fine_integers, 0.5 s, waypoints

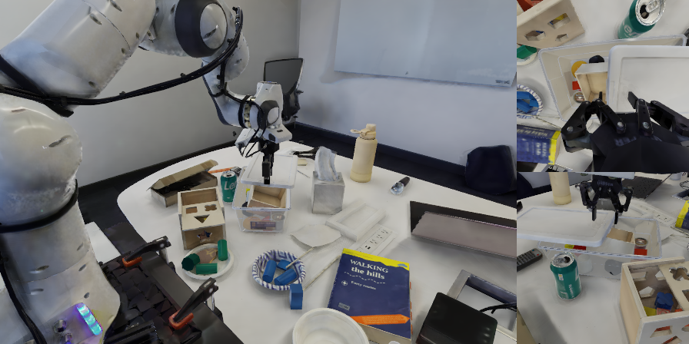R 684 179 145, 2 4 -100, 81 58 4, 61. Camera -19 -477 639, 63 64 -44, 70 -71 -1
68371,17927,14548,-14371,-27868,-695,6077

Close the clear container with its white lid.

68049,17828,12781,-14464,-27863,-565,5983
